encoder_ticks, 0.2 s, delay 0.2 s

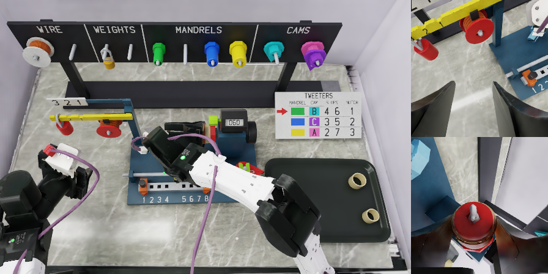R joints 52 123 96 -29 43 -50, 413 -7 124, 78 -11 -61, 62 1 79, 60. L joints 10 44 32 -11 26 20, 290 289 200, 89 -31 -34, -38 -91 -17, 57. Camera -24 5 951, 46 -3 -89, -2 -100 3
2634,3448,3137,1713,2541,1483,60,2156,2544,2417,1923,2346,2280,57

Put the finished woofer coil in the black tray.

2634,3450,3140,1709,2541,1483,18,2156,2544,2417,1923,2346,2280,57
